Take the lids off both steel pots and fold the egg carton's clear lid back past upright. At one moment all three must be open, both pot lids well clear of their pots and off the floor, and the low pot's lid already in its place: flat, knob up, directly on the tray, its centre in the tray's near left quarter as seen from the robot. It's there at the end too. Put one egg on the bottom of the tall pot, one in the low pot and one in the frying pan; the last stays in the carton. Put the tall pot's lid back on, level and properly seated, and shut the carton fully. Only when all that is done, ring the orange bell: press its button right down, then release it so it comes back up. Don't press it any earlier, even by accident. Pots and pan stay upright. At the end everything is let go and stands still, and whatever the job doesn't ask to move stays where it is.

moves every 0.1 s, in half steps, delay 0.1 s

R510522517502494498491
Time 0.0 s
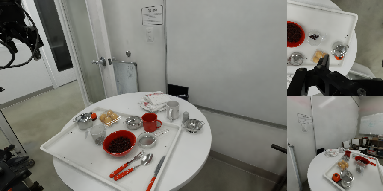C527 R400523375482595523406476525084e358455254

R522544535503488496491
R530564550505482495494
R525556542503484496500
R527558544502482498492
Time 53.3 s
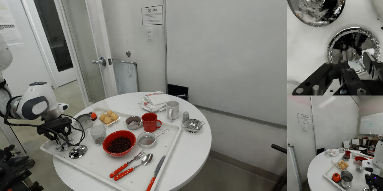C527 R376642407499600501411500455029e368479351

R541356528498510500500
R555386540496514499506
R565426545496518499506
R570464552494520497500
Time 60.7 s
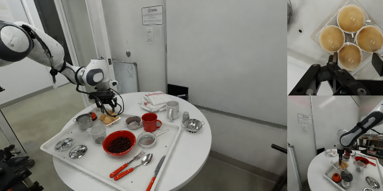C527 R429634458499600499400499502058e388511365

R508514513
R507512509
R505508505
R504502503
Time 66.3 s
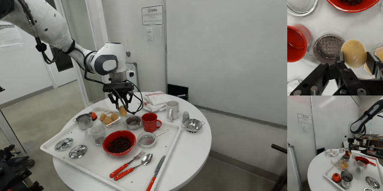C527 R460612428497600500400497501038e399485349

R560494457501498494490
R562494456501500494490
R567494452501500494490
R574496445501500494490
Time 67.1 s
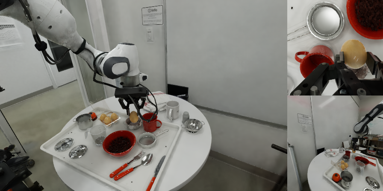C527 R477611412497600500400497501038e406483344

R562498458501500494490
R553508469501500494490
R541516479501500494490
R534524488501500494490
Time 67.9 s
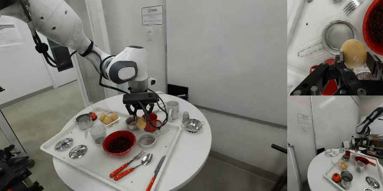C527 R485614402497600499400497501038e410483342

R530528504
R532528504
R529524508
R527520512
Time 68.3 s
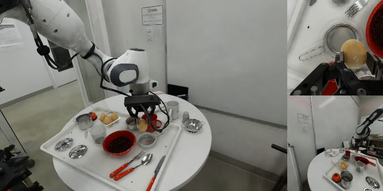C527 R486616400497600499400497501038e411484342

R524516515
R522512517
R520510517
R517508512
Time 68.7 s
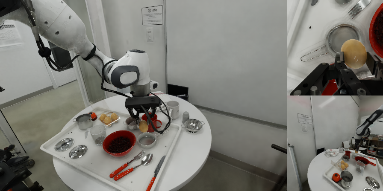C527 R488617401499600500400499501038e411485342

R511506508
R507502505
hold
hold
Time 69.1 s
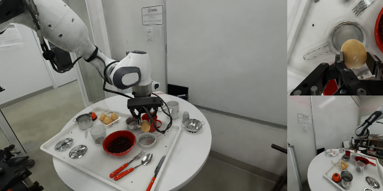C527 R489618402500600500400500501038e412487343

R496498499
R496498497
R496498497
R496498497
R496498497
R497498496
R497498496
R497498496
R496498497
R496498497
R496498497
R496498497
R496498497
R496498497
R496498497
R496498497
R500528502
R505556507
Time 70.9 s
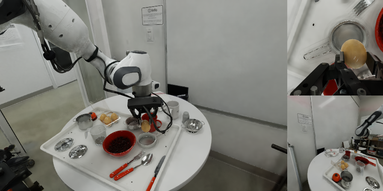C527 R489619402499600500400499501038e412488343

R507556507
R515568510
R522574517
R525570521
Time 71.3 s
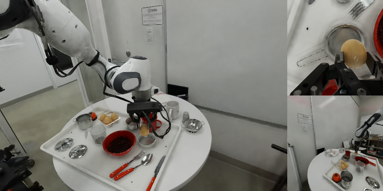C527 R487626401497600499400497501038e414491344

R525568521503498494490
R525556521503498494490
R524544519505498495490
R524530519505500495490
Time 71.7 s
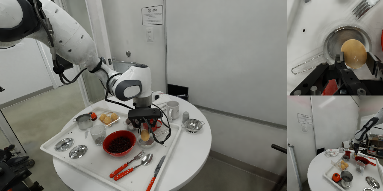C527 R488633401497600499400497501038e415495346

R522520517505500495490
R522514517503498496515
R520512517503498496515
R520514517503498496515
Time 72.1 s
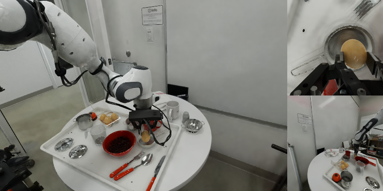C527 R488634402498600499400498501043e416497346

R518514515503498496510
R515514512
R511512508
R507508505
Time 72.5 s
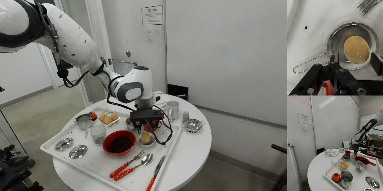C527 R490635403499600500400499501053e417498347

R504502503
hold
R500496500
R498496500
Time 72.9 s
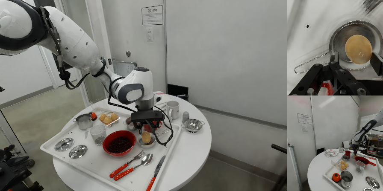C527 R491636404500600500400500501053e417500347

R498496498
R496454497
R494412499
R466396516
R430392523
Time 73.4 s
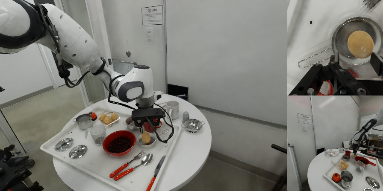C527 R492630407501600503400501501053e415497347

R402422527496500503500
R388454526492502503500
R393480518492504503500
R399494513490504501500
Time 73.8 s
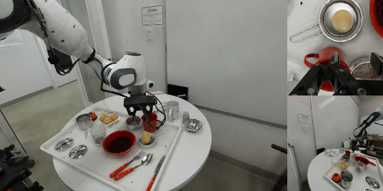C527 R479621416499600504400499499053e410490347

R407496514492504499500
R415494515492504499500
R417490519494504497500
R417488521494504497500
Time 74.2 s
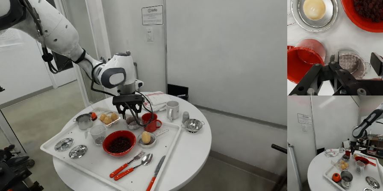C527 R467623422498600503400498499053e404489350

R418488522495504495500
R417488521495504495500
R416490523495504495500
R418490522495504495500
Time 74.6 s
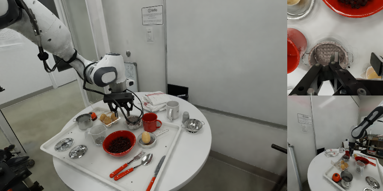C527 R454623429498600503400498499053e399488352

R418490522495504495500
R422492522495504495500
R427492521495504495500
R448492509495504495500
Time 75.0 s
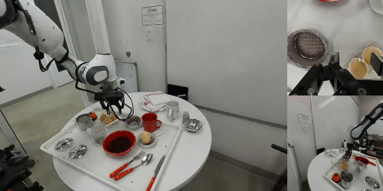C527 R442623436497600502400497499053e394488354

R459492507495504495500
R467494504495504495500
R471494504495502495500
R473494505495502495500
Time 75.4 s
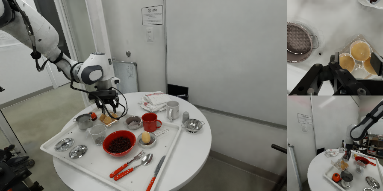C527 R436623439497600502400497500053e391488355

R477494503495502495500
R482494502495504495500
R484494502495504495500
R484496500495504495500
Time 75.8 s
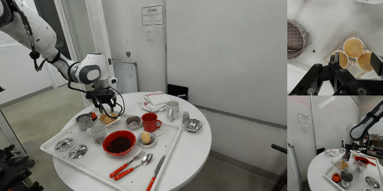C527 R432623441497600502400497500053e389488355

R484496500495502495500
R486498500495502495500
R492498497495502493500
R497498496495502493500
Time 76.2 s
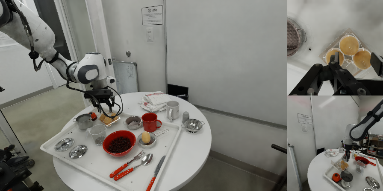C527 R430622442497600503400497500053e389488356

R501498492495504493500
R503498492495504495500
R505498493495504495500
R503498492497502496500
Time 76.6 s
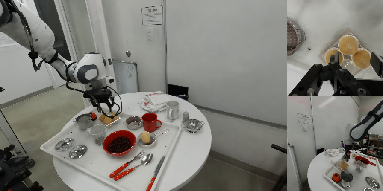C527 R430622442498600502400498500053e388488356

R501498494
R501498494
R501498494
R501498494
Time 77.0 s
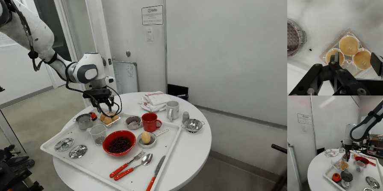C527 R430622442500600501400500501053e388488356

R501498494
R499498494
R499500496
R497500496
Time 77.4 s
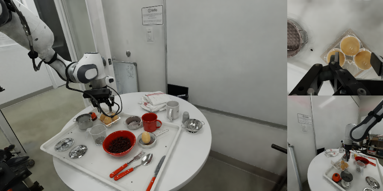C527 R430622442500600501400500501053e388488356

R497500496
R497498496
R498498498
hold
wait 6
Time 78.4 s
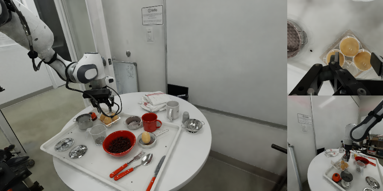C527 R430622441500600501400500501053e388488356

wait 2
R498522500
R498540500
R500546502
R501554508
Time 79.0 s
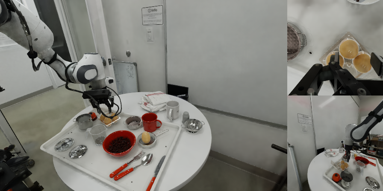C527 R429624439499600499400499501053e388489356

R502556514
R501554520
R503546525
R503542527
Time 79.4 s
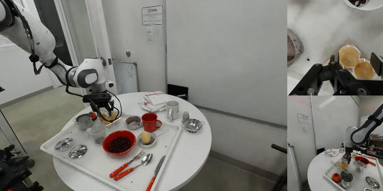C527 R429629438499600498400499501053e388491357

R504538529
R506538529
R506538531
R506538531
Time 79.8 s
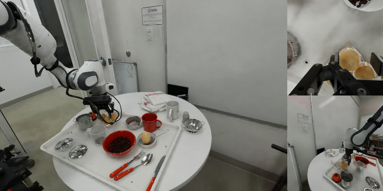C527 R429631437500600498400500501053e388492358

R506534531506500501500
R506530531506500501500
R506524531506500501500
R506522529506500501500
